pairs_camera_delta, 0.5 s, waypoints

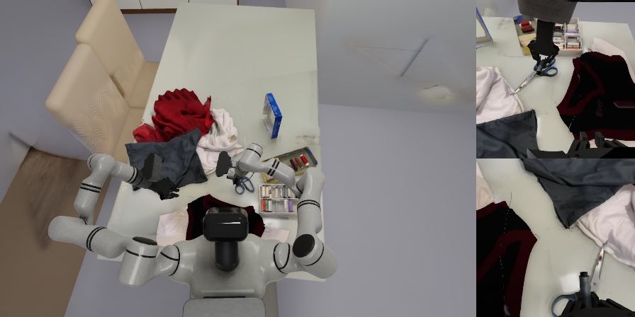R -12 88 1258, -18 30 94, 20 -92 33, 14. L -249 137 1130, 58 38 72, 1 88 -47, 16. Camera 1221, 0 -47 -88

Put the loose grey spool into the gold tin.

R: position x=+148 y=-41 z=+22 rotation rx=-4.0 ry=+13.5 rz=+29.8 grip=-14 | L: position x=+0 y=+0 z=+0 grip=+1
